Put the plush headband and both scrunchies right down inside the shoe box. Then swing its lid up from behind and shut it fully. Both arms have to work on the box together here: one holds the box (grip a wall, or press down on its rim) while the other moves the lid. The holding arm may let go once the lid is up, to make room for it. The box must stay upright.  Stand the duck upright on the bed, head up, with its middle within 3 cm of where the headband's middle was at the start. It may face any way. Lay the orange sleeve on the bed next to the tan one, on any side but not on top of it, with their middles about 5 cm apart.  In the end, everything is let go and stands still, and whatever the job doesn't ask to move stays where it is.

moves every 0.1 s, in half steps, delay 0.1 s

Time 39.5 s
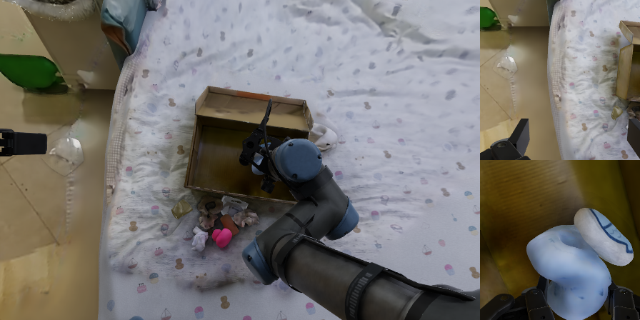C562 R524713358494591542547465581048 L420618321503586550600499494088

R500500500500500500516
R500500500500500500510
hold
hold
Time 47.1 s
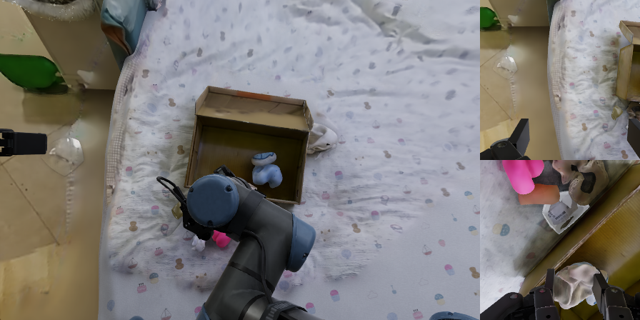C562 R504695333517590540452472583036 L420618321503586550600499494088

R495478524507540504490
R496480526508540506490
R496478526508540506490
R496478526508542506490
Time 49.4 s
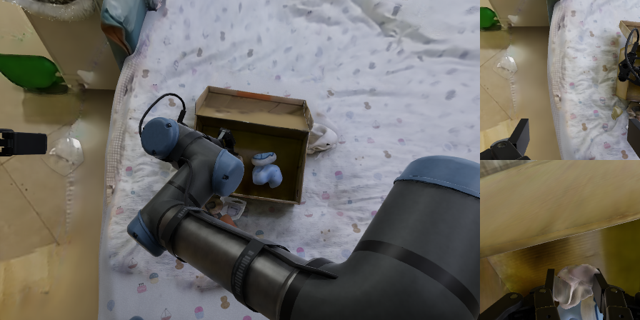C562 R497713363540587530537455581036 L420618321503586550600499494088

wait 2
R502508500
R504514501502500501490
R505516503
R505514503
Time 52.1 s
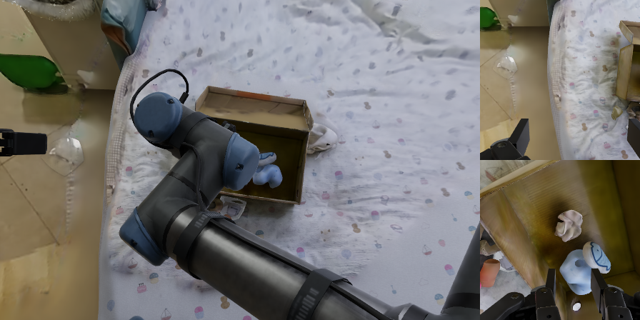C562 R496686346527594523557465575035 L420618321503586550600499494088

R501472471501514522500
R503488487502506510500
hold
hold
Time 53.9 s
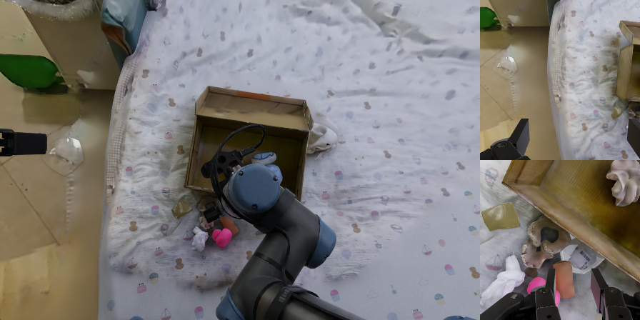C562 R496706325481595526590506543035 L420618321503586550600499494088

R509512475499508515500
R504504489499502506500
hold
hold
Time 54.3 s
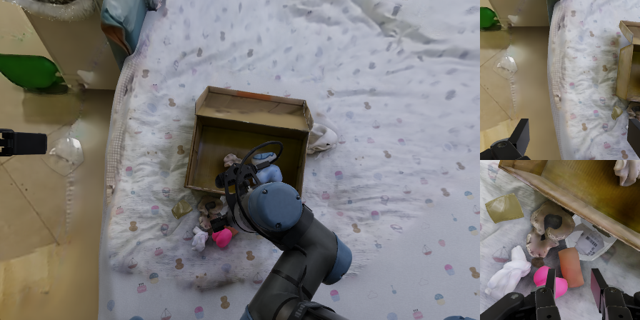C562 R498708322476593527591512540035 L420618321503586550600499494088

hold
hold
R499512502497502505500
R499524504495504512500
R499534504493504514500
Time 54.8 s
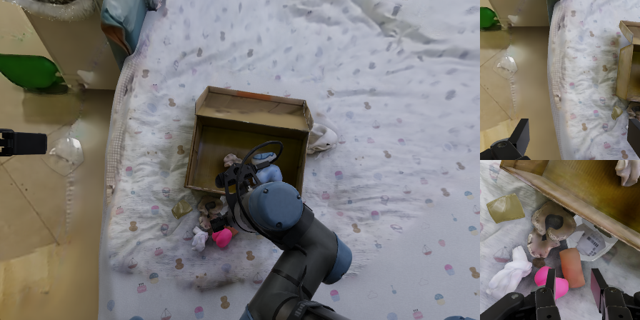C562 R497709322473593526591515539035 L420618321503586550600499494088

R501536504493504514500
R499532502495502512500
R497532505496502507500
R495532505
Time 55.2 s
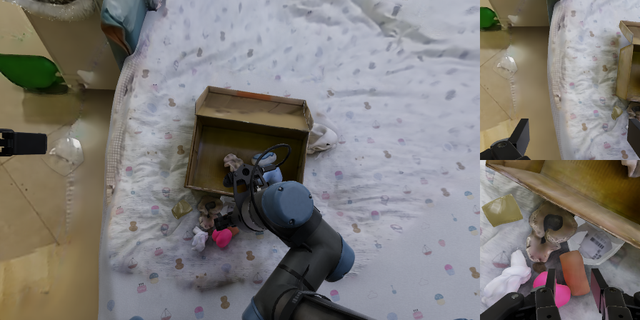C562 R496715323466591523590524537035 L420618321503586550600499494088

R494534508
R492532508
R489532507
R491528506
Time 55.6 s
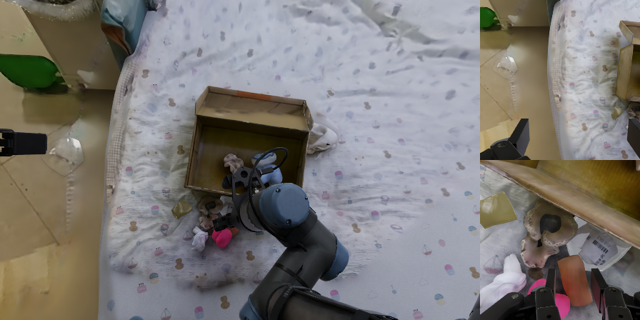C562 R495720324466591523590524537035 L420618321503586550600499494088

R493524506
R495520505
R497512503500500500464
R498506500500500500464
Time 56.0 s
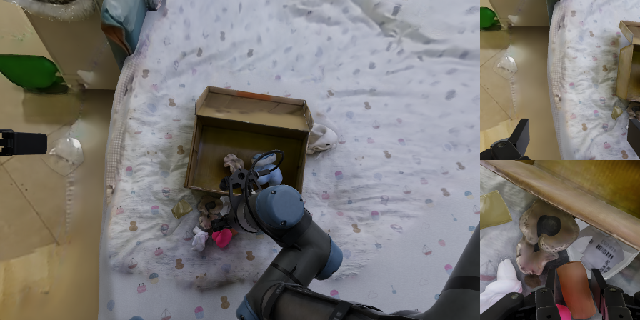C562 R494724325466591522590524537034 L420618321503586550600499494088

R500502500500500500466
R500502500500500500477
R500502500500500500477
R500502500500500500477
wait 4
R513480503
R524458505
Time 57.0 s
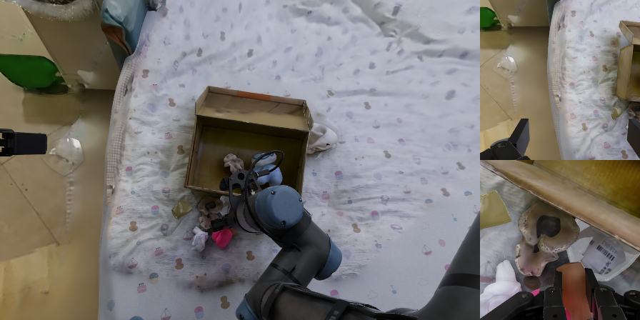C562 R494724325466591522590524537022 L420618321503586550600499494088

R526428496500492500490
R517414484500484500490
R483404481500472500490
R453406484500464502490
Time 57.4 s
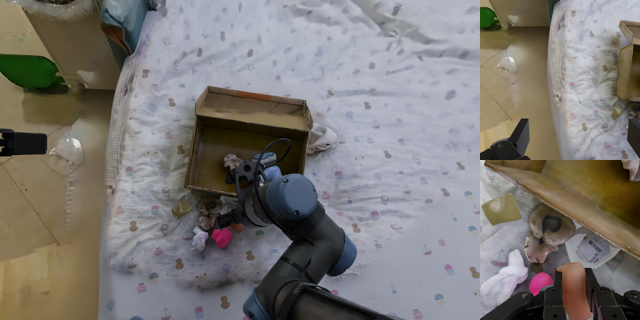C562 R497709323465592519586524545022 L420618321503586550600499494088

R457440492500472502490
R483476496500488502490
hold
hold
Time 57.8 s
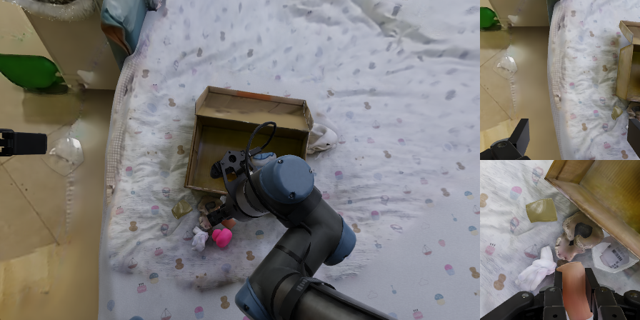C562 R491702322461591515580525555022 L420618321503586550600499494088

hold
hold
R482506502500494498490
R433526503500482498490
R371550504500464500490
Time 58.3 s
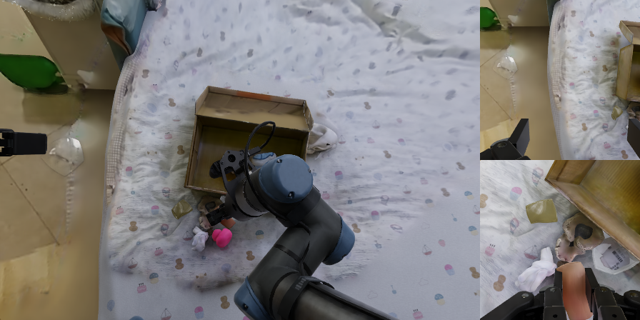C562 R488703323462591513578524558022 L420618321503586550600499494088

R337572497500456500490
R344576492502456500490
R389560489502470500490
R447530494500484502490
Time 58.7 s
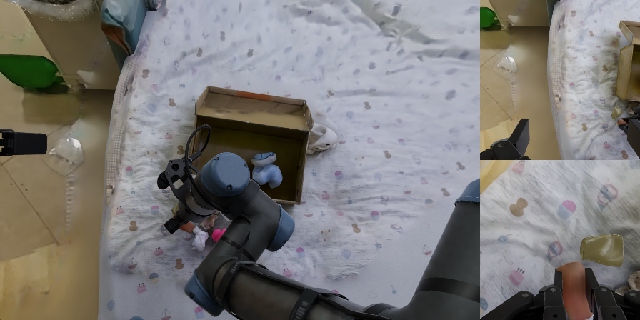C562 R461717322460591504561524576022 L420618321503586550600499494088

R485506499
R498498500
hold
hold
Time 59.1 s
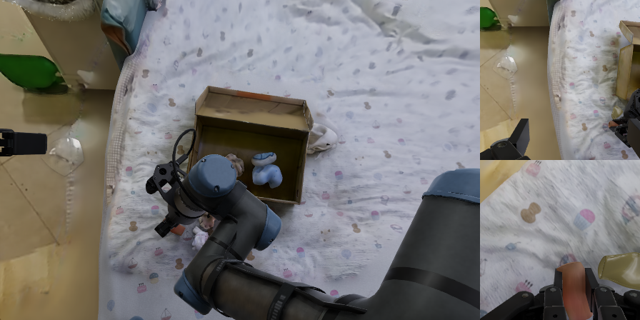C562 R459717322459591503559524577022 L420618321503586550600499494088

hold
R496510501
R494520499
R494522499
R496516499
R498508500500500498514
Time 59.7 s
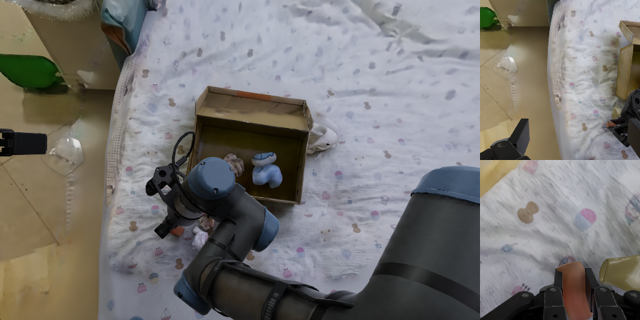C562 R458721322459591503559524577022 L420618321503586550600499494088

R498502500500500500511
R500500498500500500511
hold
hold
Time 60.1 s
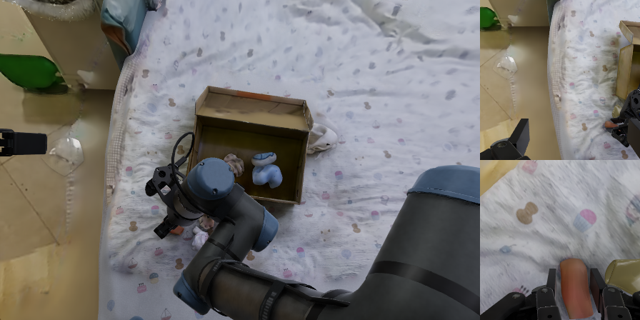C562 R458721322459591503559524577033 L420618321503586550600499494088

hold
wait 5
R506472499
R510444498
R514424490500500500528
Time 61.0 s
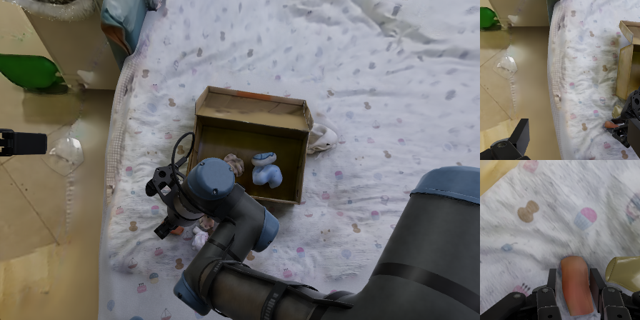C562 R459717321459591502559524577033 L420618321503586550600499494088

R513428487500500500528
R508454490500500500527
R503482495500500500514
hold
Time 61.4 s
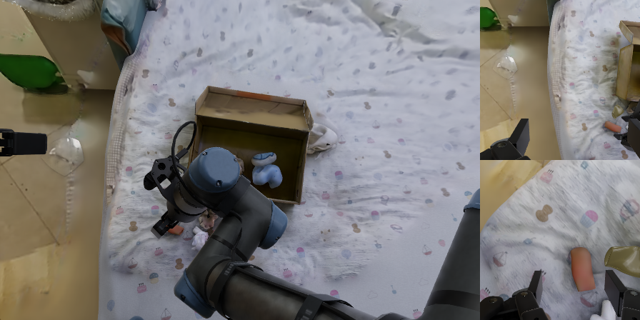C562 R461708320459591502559524577061 L420618321503586550600499494088

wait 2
R504502499500500498500
R515506501498500490500
R531512499495500481500
R545514498493500471500
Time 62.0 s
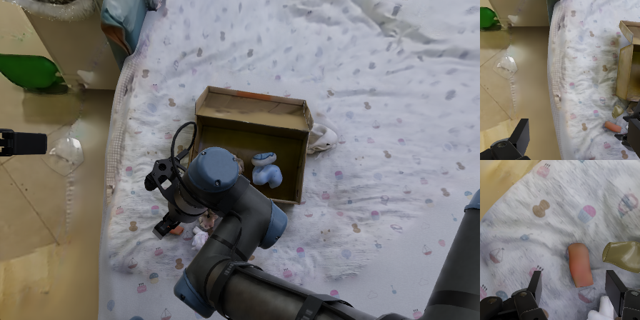C562 R463709319464593501560522577061 L420618321503586550600499494088

R558514494492500465500
R570510492491498461500
R578502490490496459500
R581496487490496459500
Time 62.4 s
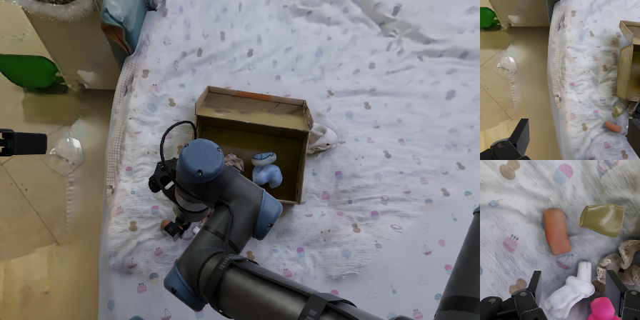C562 R476712318488599495564511576061 L420618321503586550600499494088

R577488486491496461500
R569484486492496467500
R555482489494496475500
R535488494496496484500
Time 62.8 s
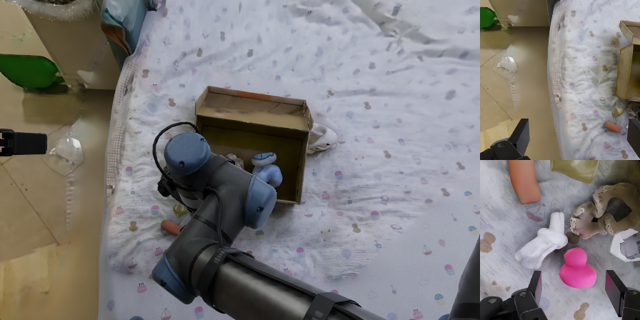C562 R489709315511599490563501577061 L420618321503586550600499494088

R514494499499498494500
hold
hold
hold
